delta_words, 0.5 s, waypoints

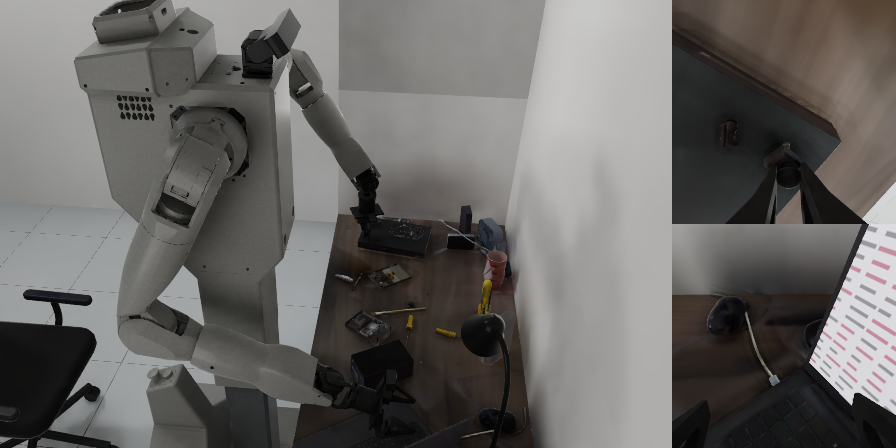R 175 1219 982, 93 35 -10, -11 0 -99, 89. L 105 1275 1815, 0 100 0, -97 0 -26, 14. Base. Camera 1334, 0 56 83, 100 0 0

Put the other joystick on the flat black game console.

L down 2 near 1 open 23
